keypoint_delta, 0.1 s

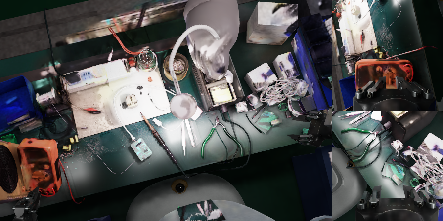R 369 1008 145, -34 92 17, 37 -3 93, 47. L -351 973 -39, 0 79 61, -2 61 -79, 22. Camera 1108, 0 98 19, 100 0 0

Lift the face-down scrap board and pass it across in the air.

R515501499532511476526511490 L500500500500503497500497504
